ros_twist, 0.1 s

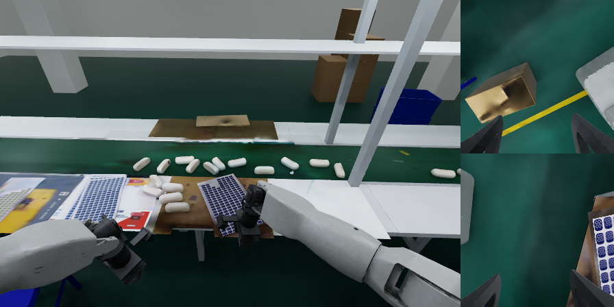R 642 15 106, -3 25 -97, 98 19 1, 61. L 512 349 125, 9 -6 -99, -59 -80 -1, 60. Base. Head 0 36. Camera 154 60 810, 82 -1 -57, -1 -100 1

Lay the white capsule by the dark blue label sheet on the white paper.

right_twist: {linear: {x: -0.027, y: 0.059, z: -0.008}, angular: {x: -0.09, y: 0.09, z: 0.20}}
right_gripper: {position: 0.062}
left_twist: {linear: {x: -0.012, y: -0.003, z: 0.029}, angular: {x: 0.05, y: 0.09, z: -0.04}}
left_gripper: {position: 0.062}
cmd_vel: {linear: {x: 0.000, y: 0.000}, angular: {z: 0.00}}
head: {pan: 0.00, tilt: 0.00}
